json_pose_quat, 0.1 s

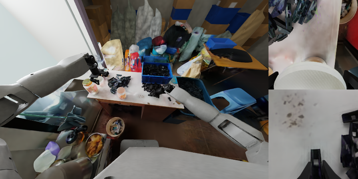R 577 -111 20, 17 60 -78, 96 -27 1, 15. L 622 378 202, 0 0 -100, -99 15 0, 88. Camera 158 58 714, 57 1 -82, 0 -100 -1
{"right": {"position": [0.577, -0.111, 0.020], "rotation": [0.198, -0.751, -0.573, -0.263], "gripper": 0.015}, "left": {"position": [0.622, 0.378, 0.202], "rotation": [0.002, 0.651, -0.759, -0.001], "gripper": 0.088}}

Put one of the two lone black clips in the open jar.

{"right": {"position": [0.577, -0.111, 0.030], "rotation": [0.200, -0.752, -0.572, -0.261], "gripper": 0.010}, "left": {"gripper": 0.072}}
